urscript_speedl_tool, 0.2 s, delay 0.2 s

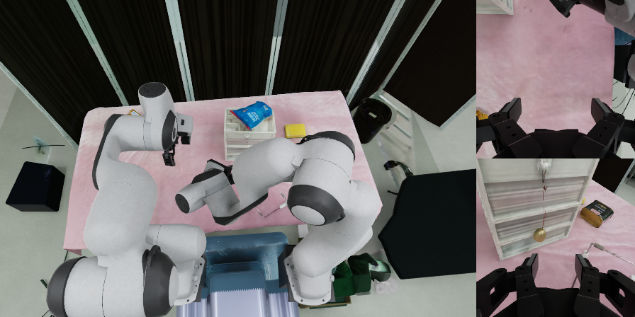R 2 1047 514, 52 57 64, 83 -17 -52, 46. L -223 900 511, -1 100 -2, -1 -2 -100, 85. Camera 1210, 1 88 48, 100 -1 0

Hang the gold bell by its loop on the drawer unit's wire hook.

speedl(in_tool([-0.002, -0.001, 0.004, 0.00, 0.00, 0.00]), a=5) # right
rq_move(116) # right
speedl(in_tool([0.000, 0.000, 0.000, 0.00, 0.00, 0.00]), a=5) # left
rq_move(0) # left
